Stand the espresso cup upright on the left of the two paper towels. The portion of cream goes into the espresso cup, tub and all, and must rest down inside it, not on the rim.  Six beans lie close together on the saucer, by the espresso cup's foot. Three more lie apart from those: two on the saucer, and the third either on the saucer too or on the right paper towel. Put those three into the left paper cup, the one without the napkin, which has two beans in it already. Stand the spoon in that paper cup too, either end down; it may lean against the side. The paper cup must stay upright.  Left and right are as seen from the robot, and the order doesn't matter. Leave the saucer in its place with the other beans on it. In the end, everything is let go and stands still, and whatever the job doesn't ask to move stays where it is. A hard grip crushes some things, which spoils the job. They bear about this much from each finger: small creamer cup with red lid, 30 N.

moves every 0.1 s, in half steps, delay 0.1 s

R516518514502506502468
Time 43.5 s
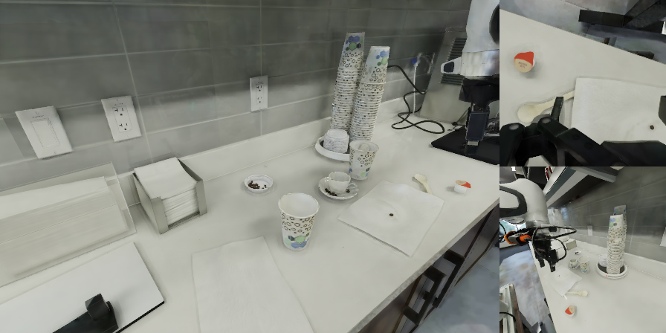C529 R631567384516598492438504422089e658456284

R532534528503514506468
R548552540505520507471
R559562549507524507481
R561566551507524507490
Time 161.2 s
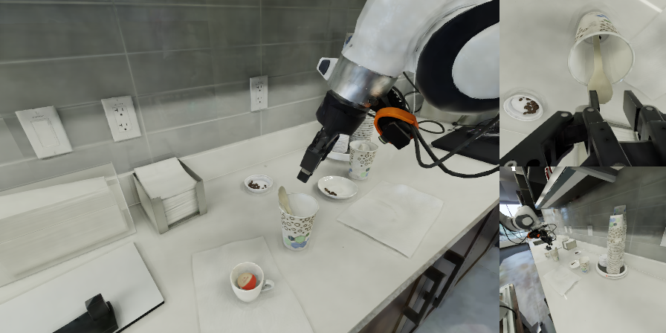C529 R526565357470594518448499414035e639454297

R498500500500500500540
R498500500500500500540
R498500500500500500531
R498500500500500500522
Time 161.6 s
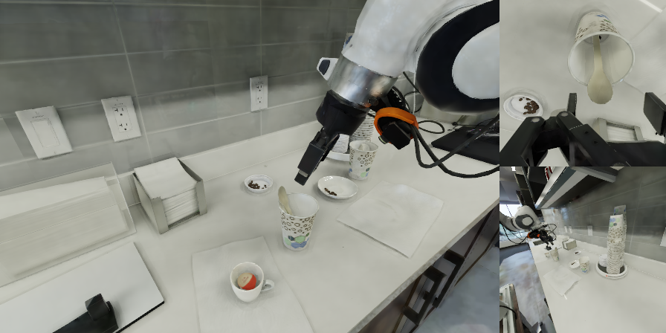C529 R526565357470594518448499414071e639454297

R498500500500500500514
R498500500500500500505
hold
hold
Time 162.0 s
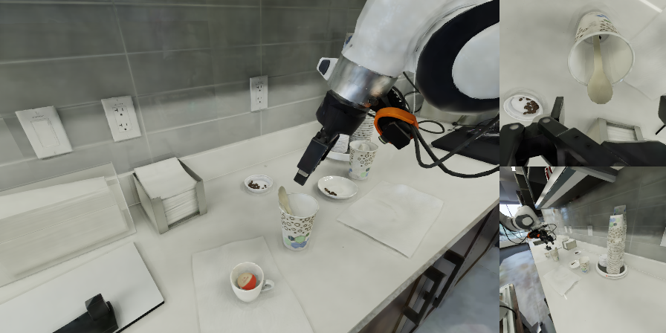C529 R526565357470594518448499414088e639454297

hold
hold
hold
hold
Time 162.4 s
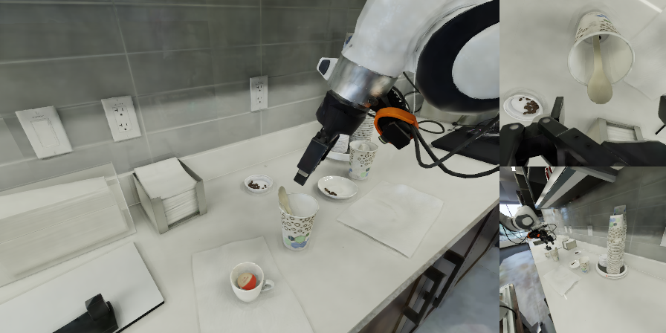C529 R526565357470594518448499414088e639454297

hold
hold
hold
hold
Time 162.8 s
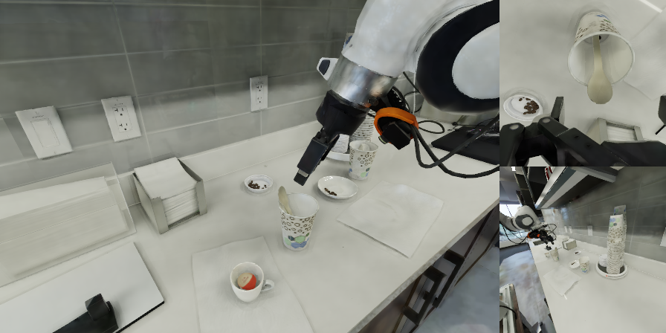C529 R526565357470594518448499414088e639454297

hold
hold
hold
hold
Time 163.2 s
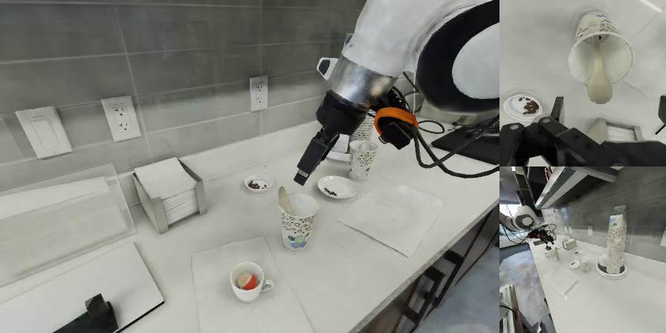C529 R526565357470594518448499414088e639454297

done
